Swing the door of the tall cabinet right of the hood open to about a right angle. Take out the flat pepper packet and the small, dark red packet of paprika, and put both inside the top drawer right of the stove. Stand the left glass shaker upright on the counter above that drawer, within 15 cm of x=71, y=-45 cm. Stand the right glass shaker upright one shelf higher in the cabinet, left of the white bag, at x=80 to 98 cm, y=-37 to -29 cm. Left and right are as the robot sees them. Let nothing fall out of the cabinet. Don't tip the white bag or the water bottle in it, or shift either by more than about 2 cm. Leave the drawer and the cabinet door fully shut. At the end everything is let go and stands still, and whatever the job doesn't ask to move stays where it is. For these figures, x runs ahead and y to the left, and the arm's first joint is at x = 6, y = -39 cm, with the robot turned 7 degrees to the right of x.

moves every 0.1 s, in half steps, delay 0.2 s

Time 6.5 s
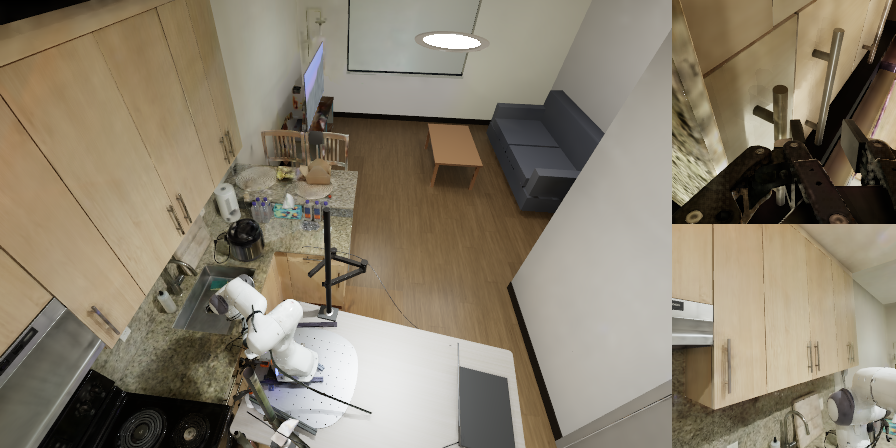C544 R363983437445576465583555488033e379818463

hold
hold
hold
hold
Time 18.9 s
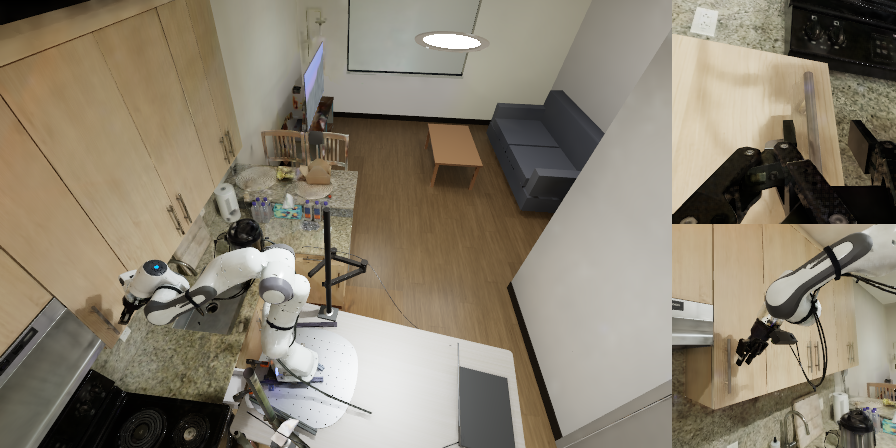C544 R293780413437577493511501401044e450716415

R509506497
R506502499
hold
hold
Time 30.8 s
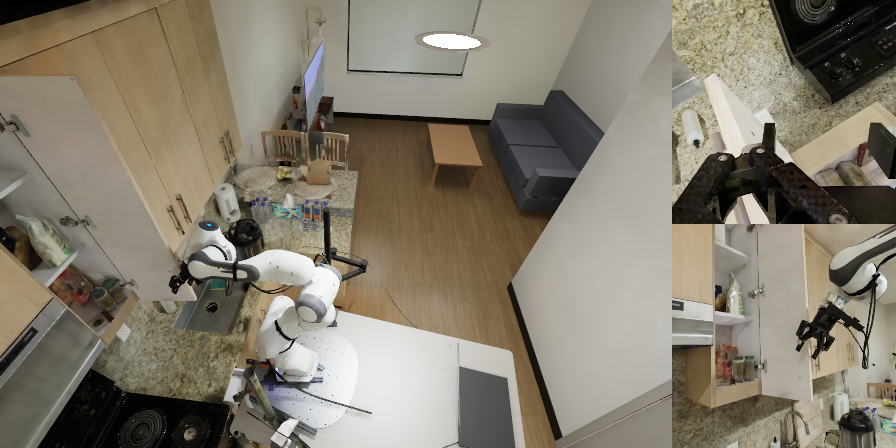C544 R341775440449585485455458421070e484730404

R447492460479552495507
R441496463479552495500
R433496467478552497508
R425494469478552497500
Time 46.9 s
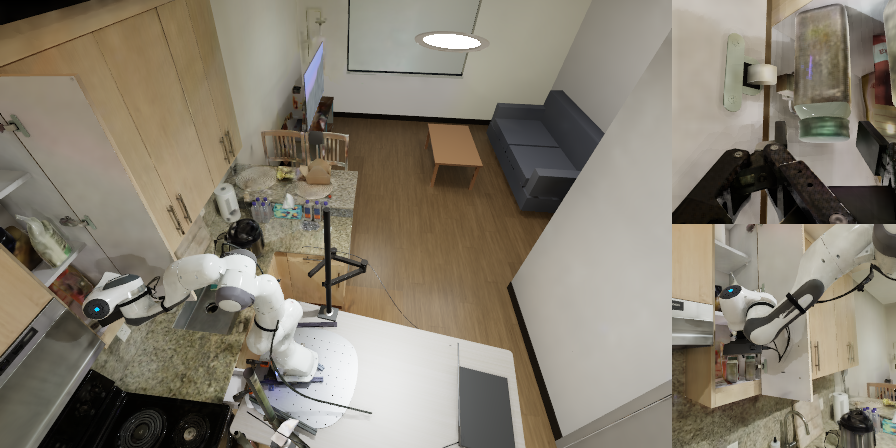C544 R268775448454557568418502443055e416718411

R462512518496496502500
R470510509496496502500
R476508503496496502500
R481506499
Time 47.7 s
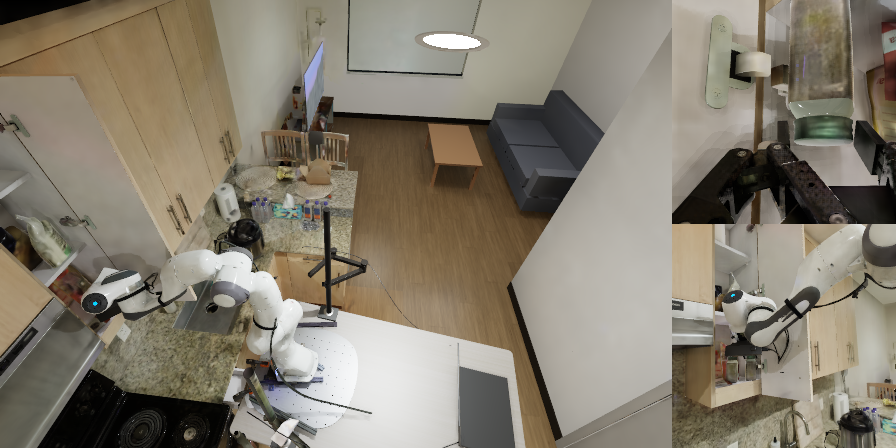C544 R264776453453557568418501443049e411720415

R491506496497498501460
R495506497497498501460
R499506494
R501508496
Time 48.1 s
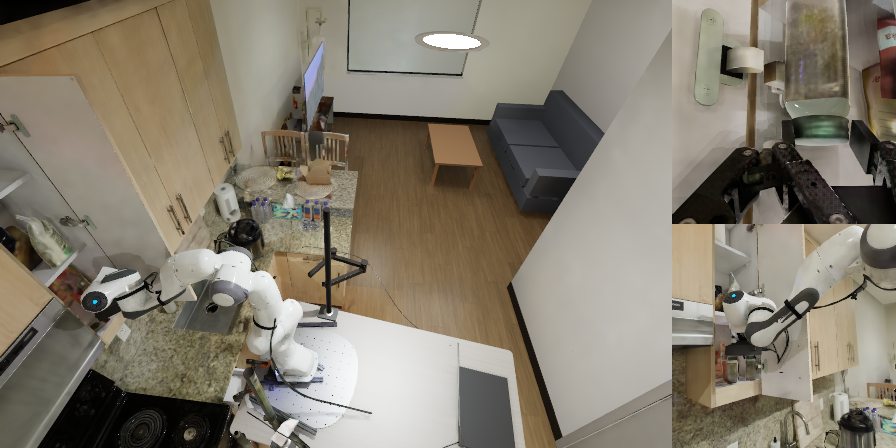C544 R262776453452557567419500441046e410720416

R502508497
R502506497
R507496490
R510484485
R530472467500490500490
R550458451502478501490
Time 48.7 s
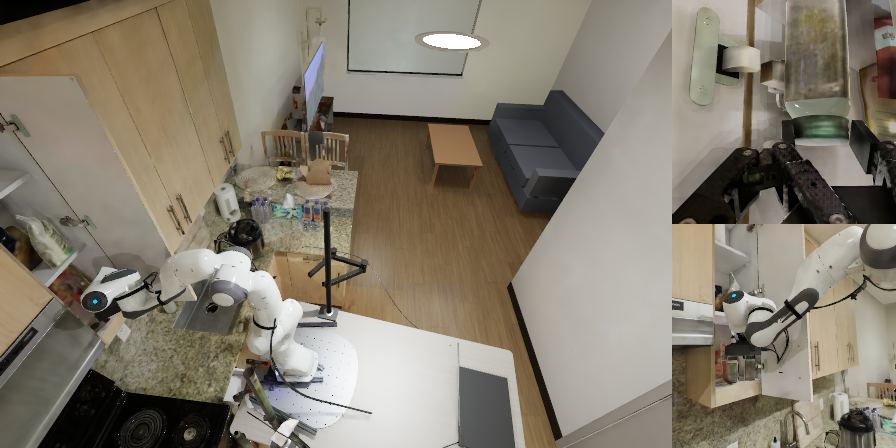C544 R261776453451557566419500441046e411720416

R565452450503474502490
R582428449508468503490
R591406450512464503490
R576378455514458504490
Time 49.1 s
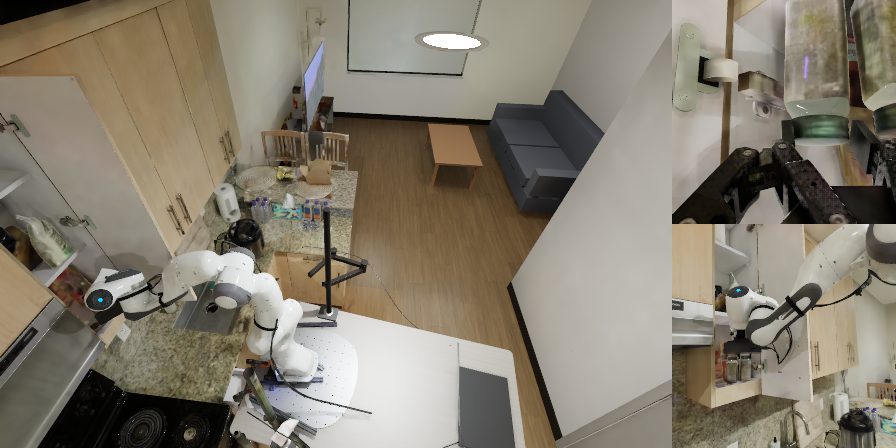C544 R262775445444560557428497431046e415719412

R561362459513456506490
R541354465511454505490
R525354466509454504490
R515356467508452506490
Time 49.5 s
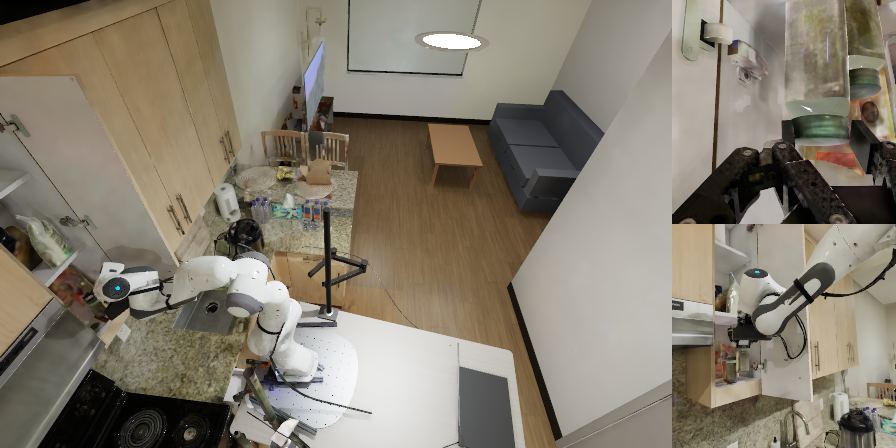C544 R268761436431558543446497416046e428716405

R506356463507450504490
R500352461507450504490
R495348461507450504490
R494344462505452503490
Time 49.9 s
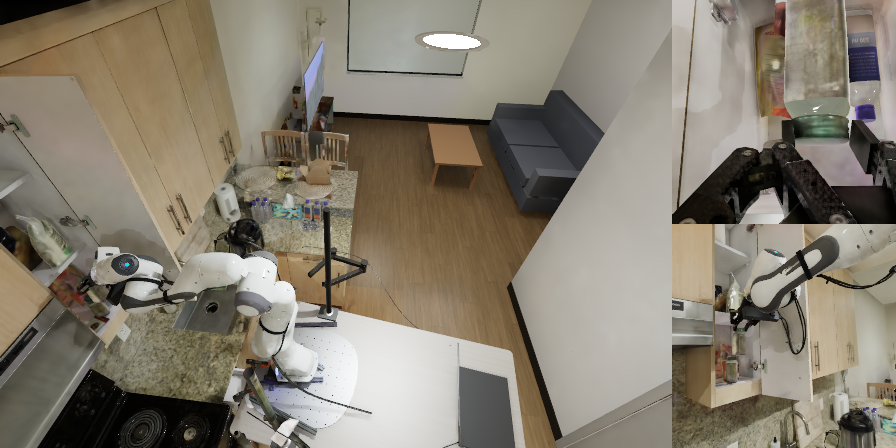C544 R269743431421556525469498405046e434715405

R491340463504456501490
R485334466504460501490
R478330468502464501490
R473326472502466501490
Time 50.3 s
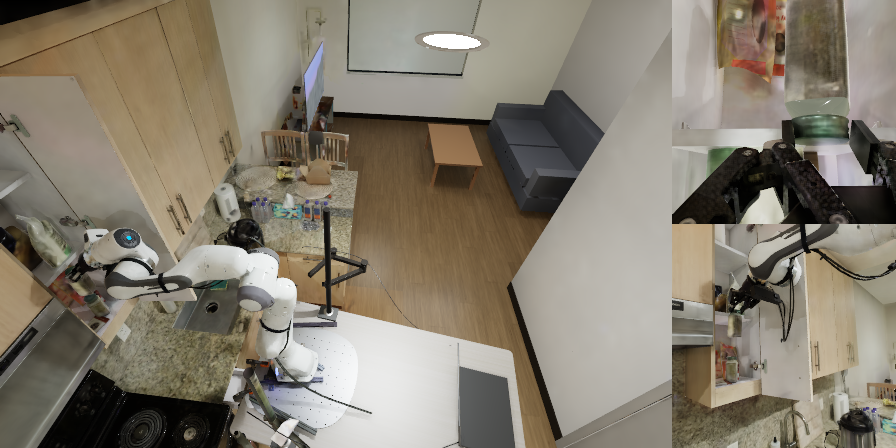C544 R268723426417555507492499400046e434715409

R470324477502468501490
R474364485502476501490
R481408489501486503490
R486446493501492503490
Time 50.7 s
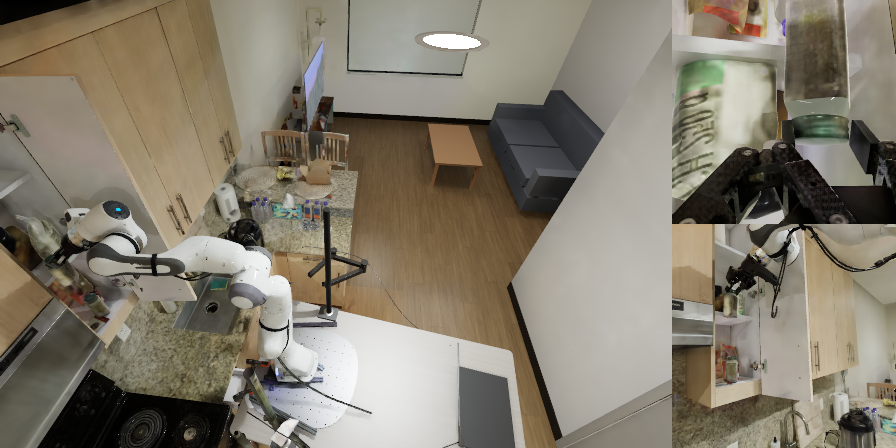C544 R266703422417555494508500400046e427716411

R494464494
R503468495
R509466497
R513466499
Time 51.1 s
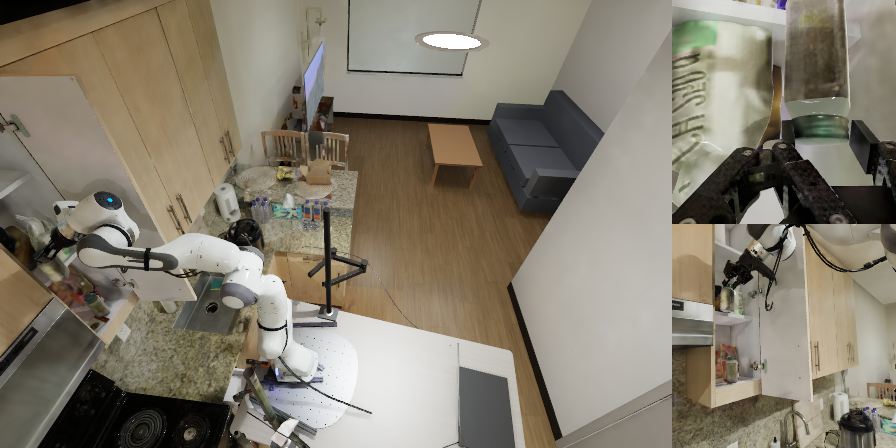C544 R262698422417555491511500401046e421717412

R510476499
R504488501
hold
R499506502
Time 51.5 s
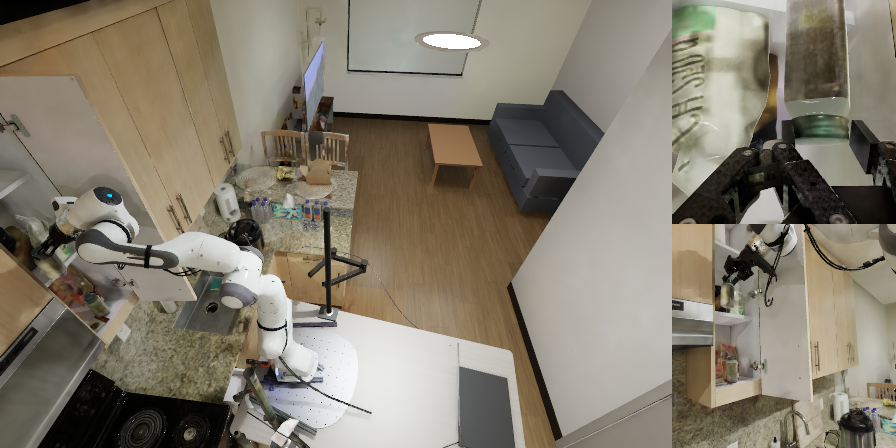C544 R263693421417554489513500401046e420717412

R499506502
R499504502
hold
hold
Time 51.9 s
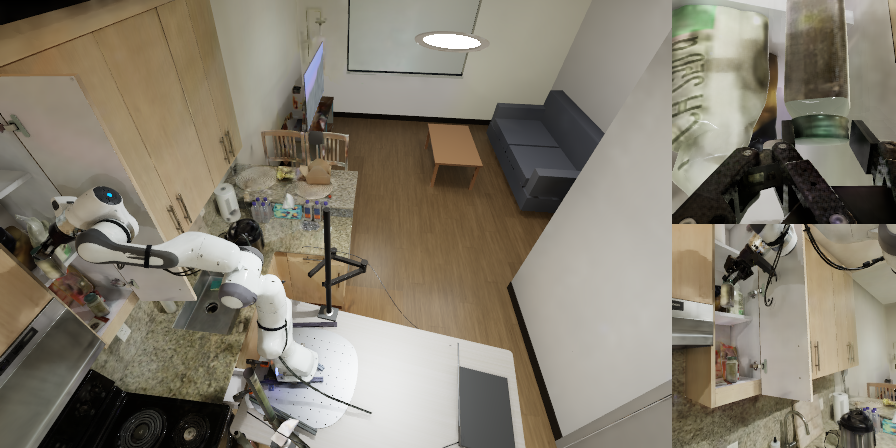C544 R263693421417554489513500401046e420717413

hold
R477502499
R451504494
R426504491
R410502487
R406502485
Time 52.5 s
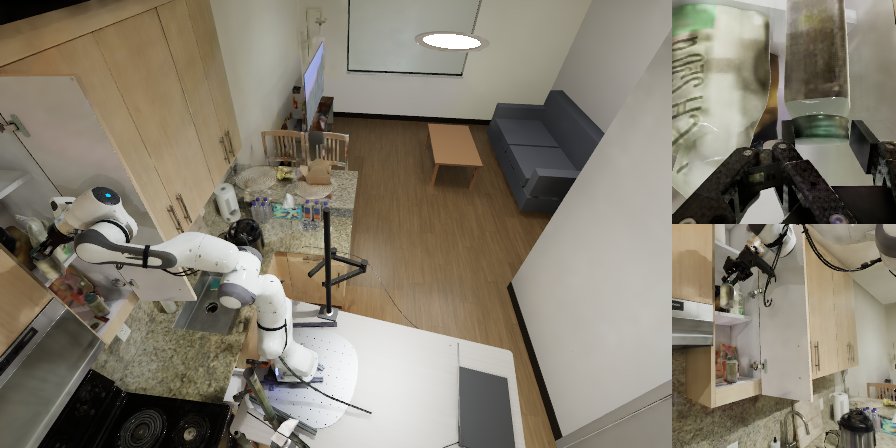C544 R261694421417554489513500401046e417718413

R407500484
R430500486
R449502490
R471504493
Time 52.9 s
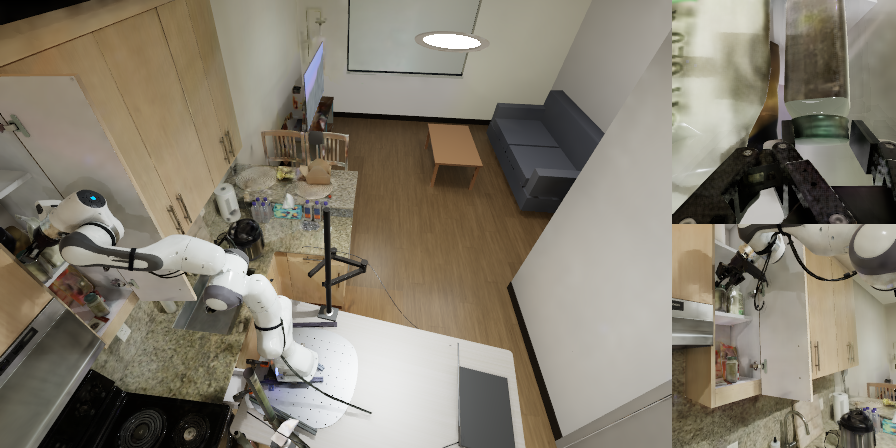C544 R248697420417554488514500401046e405722414

R486504493
R493504493
R496504492
R496504492499504497514
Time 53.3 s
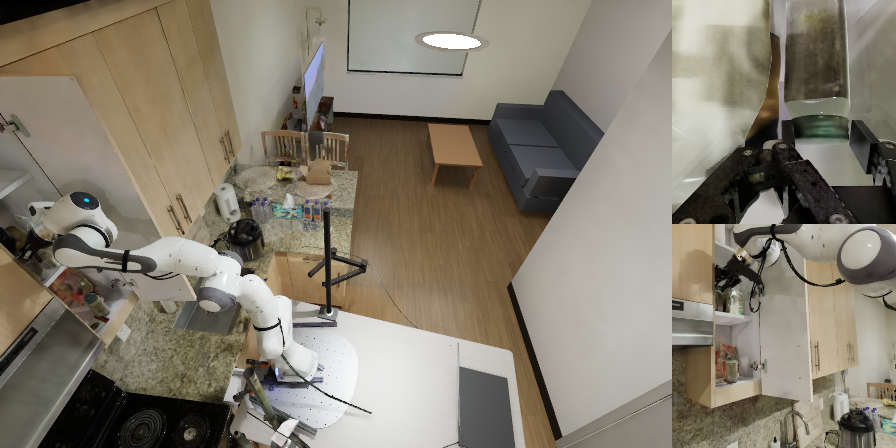C544 R245697420417554488514500401046e400724414

R496504492499504497511
R496504492499504497511
R494506494499504497506
R495508489
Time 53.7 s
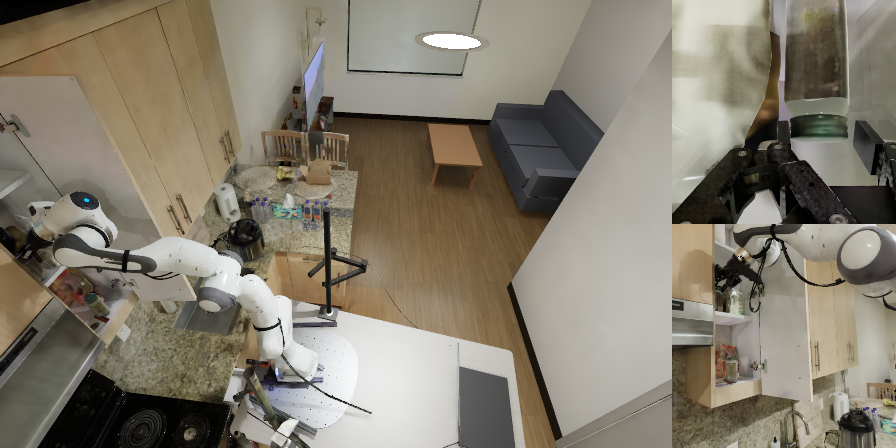C544 R245697420417554488514500401054e400724414

R496508488
R496508488
R496508488
R496506488
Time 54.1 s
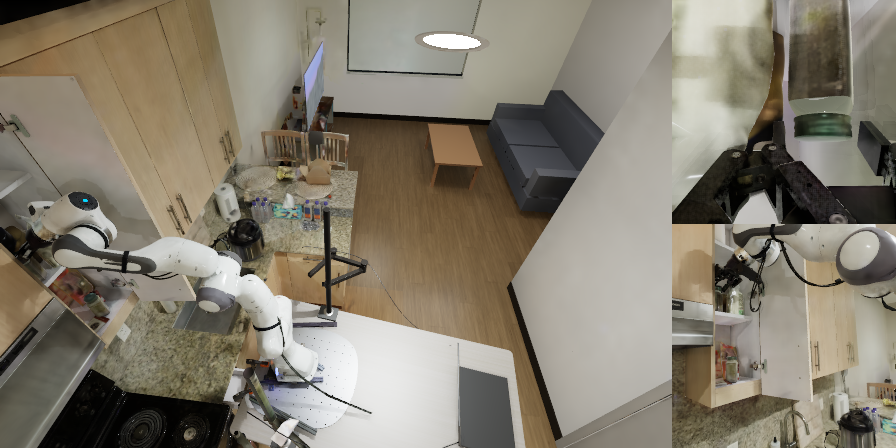C544 R245697420417554490512500401057e400725414

R499506487
R499506487
R523502491
R548498494
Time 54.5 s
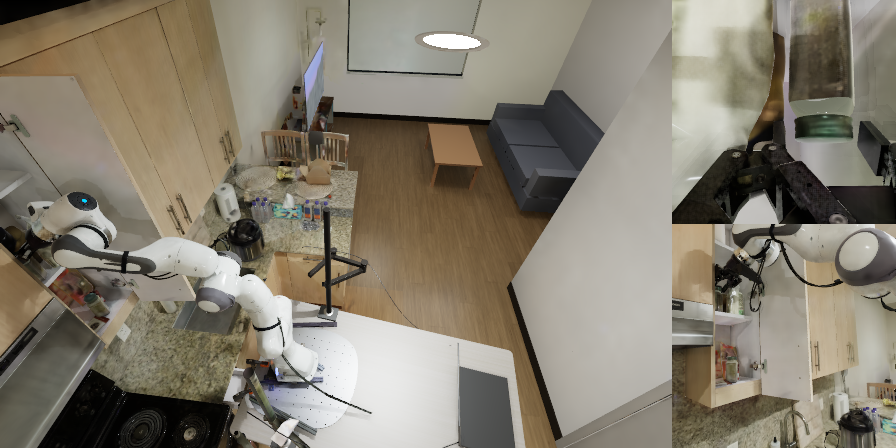C544 R244697420417555490512500401057e400724414

R577502496498500499500
R605506501499502497500
R618508504
R625524512499506497500
R628540518501510496500
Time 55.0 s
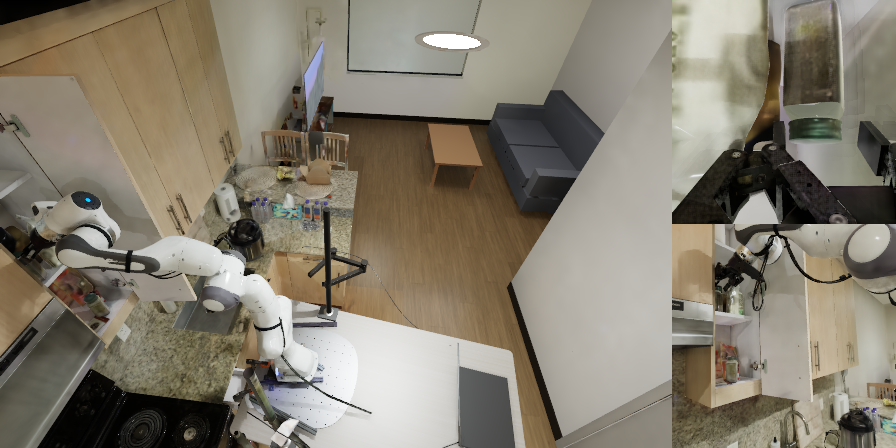C544 R250697420417556490512500401057e406722413

R619550524501512496500
R604572529502516494505
R588590530500518493505
R575598529500518493500
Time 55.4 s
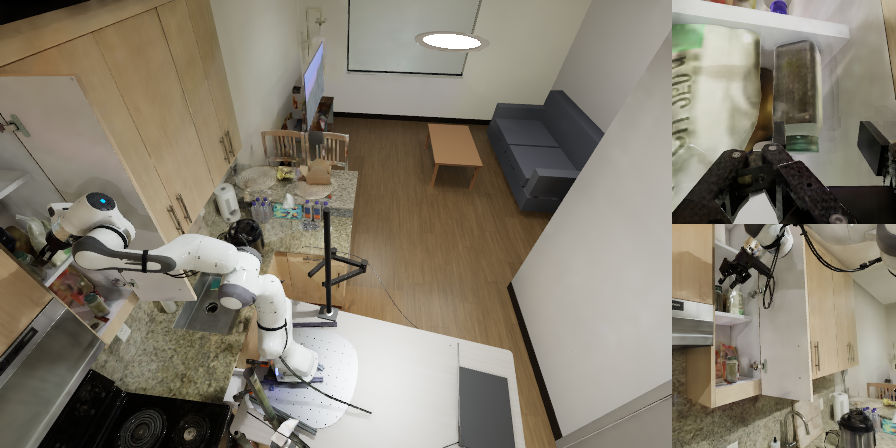C544 R264700419419558493508499400058e422717412

R565608529500518493500
R558610529502518494500
R555614530502518494500
R549586531502516497500
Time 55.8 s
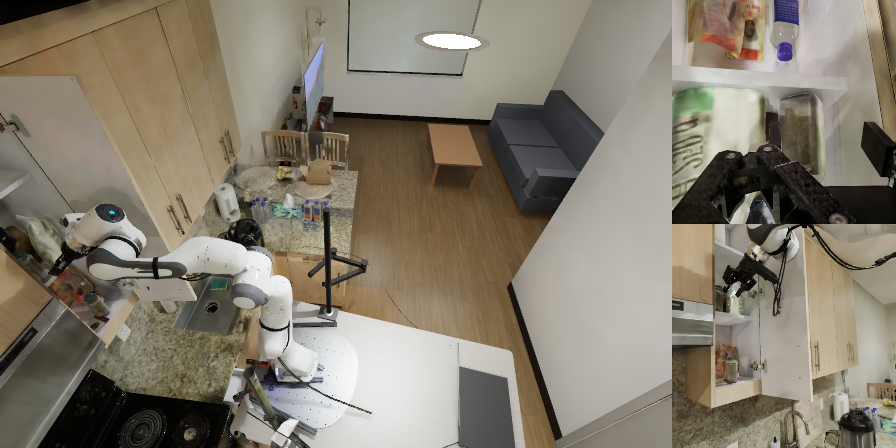C544 R269711419422562498502498400062e430716411

R549586531502516497500
R551588532503516495500
R551600532502518494500
R546580531502516497500
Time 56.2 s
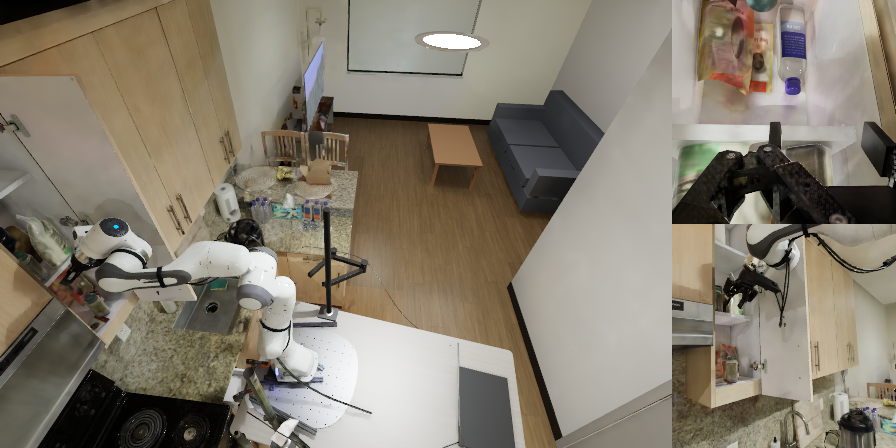C544 R272723419425566502495498400062e434715410

R542584531501516496506
R541588532502518494506
R540600534502518494500
R537578532502514497500
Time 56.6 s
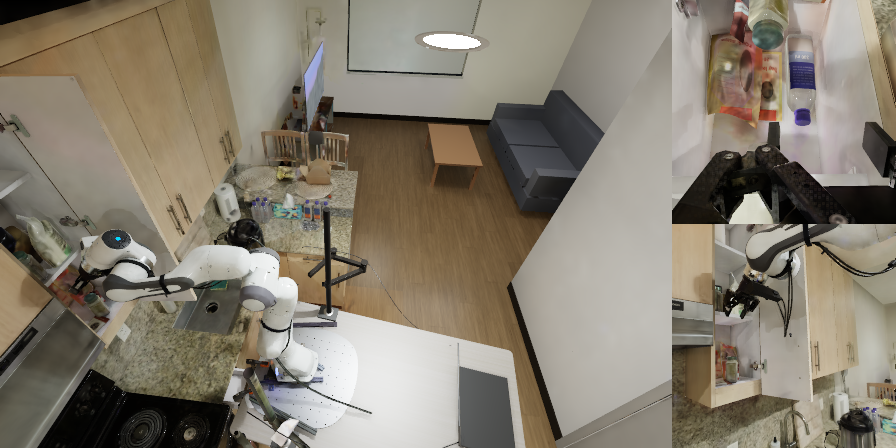C544 R274735420428569507489498401065e436715409

R529582532501516496500
R525584534501518496500
R518596534500520493500
R515578532501514496500
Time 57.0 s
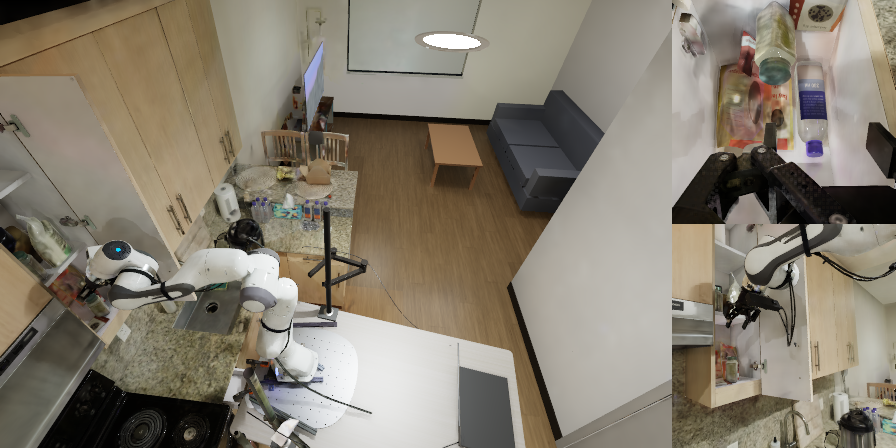C544 R275747420432572511482499402068e436715408

R505582532501514496505
R498584535500516493505
R494592537500518493500
R497578534499516494500
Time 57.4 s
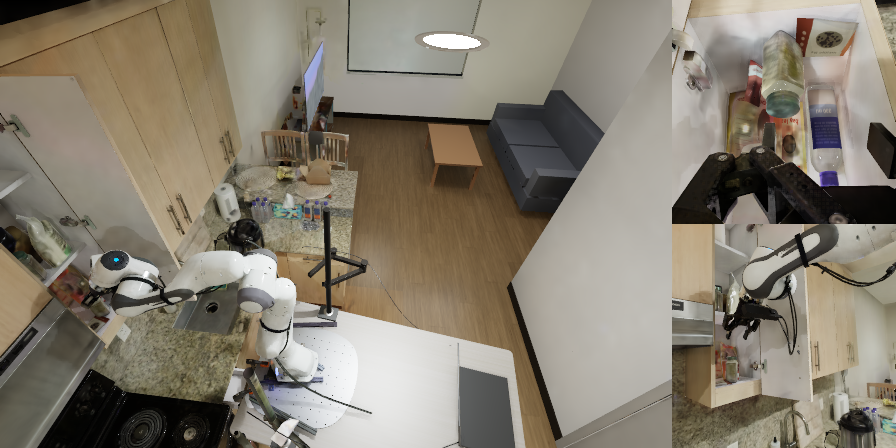C544 R275758421436576515475499403071e434715408

R496570531499514494500
R499560531501512496500
R499550531501510496500
R500544529501510498500
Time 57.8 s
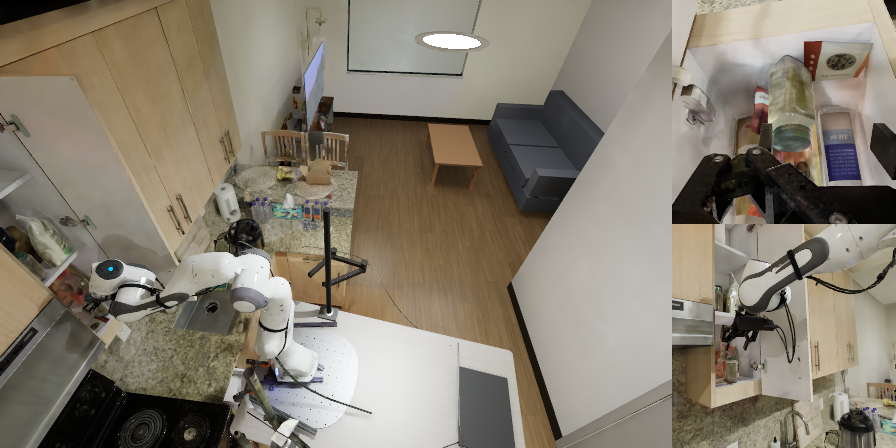C544 R272770422442579519468499405073e428716408

R500536529501508498500
R502530530501506498500
R503524528
R503522528500506500500
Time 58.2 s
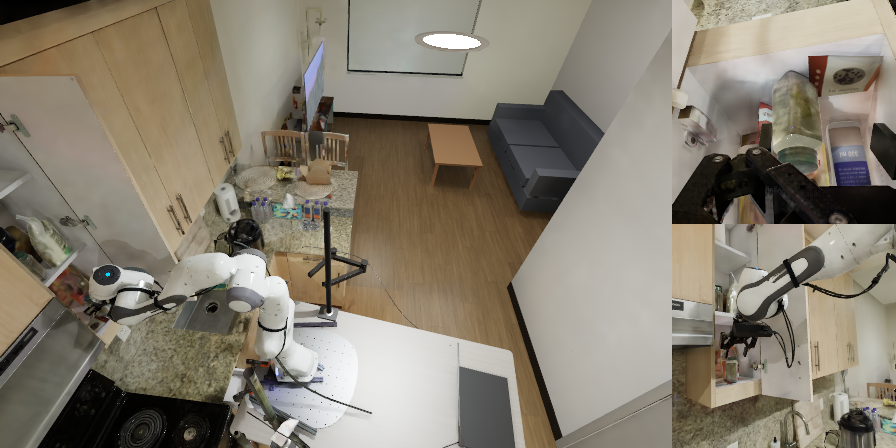C544 R271775423444580521464500407073e425716409

R504522527500506500500
R502524526
R505518525
R507514526
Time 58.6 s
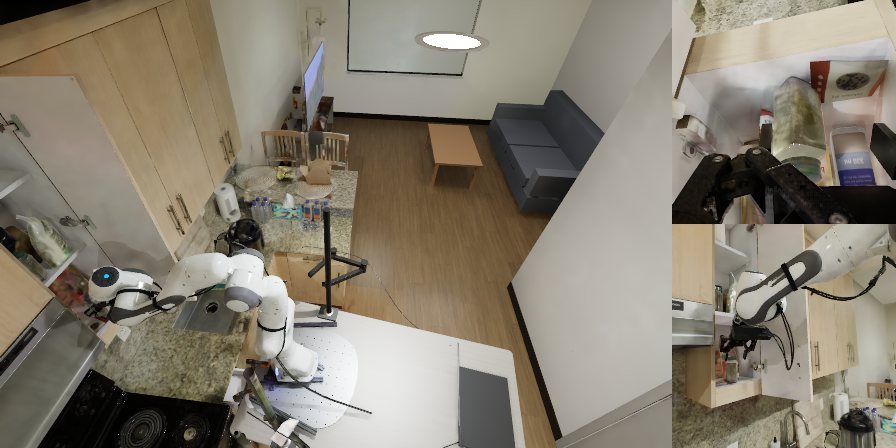C544 R270778423446581521462499407073e423717409

R507508526
R509504526
R509504526
R510504524
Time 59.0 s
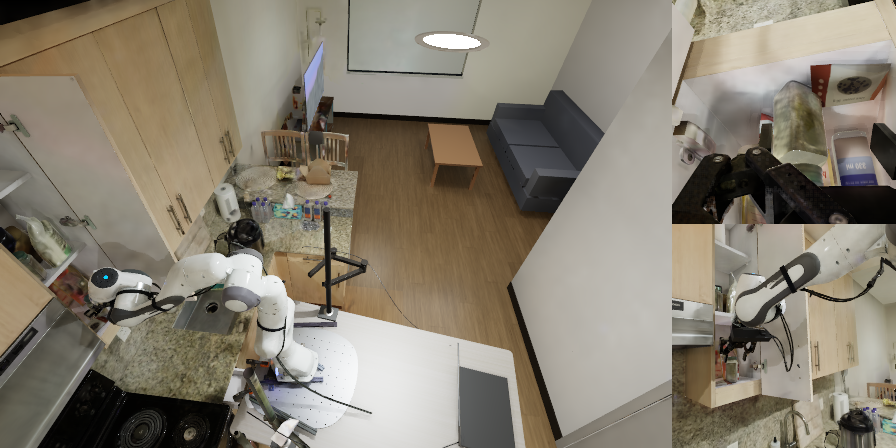C544 R269779424446581521462499408073e422717410

R510506521
R511508512
R511508505
R512504501
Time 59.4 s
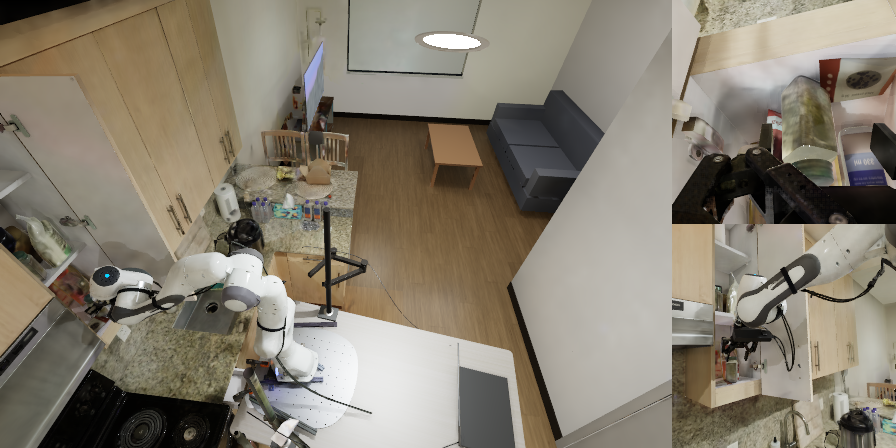C544 R269779426445581522461499408073e422717410

R511500498
R510496499
R507494500
R506496502
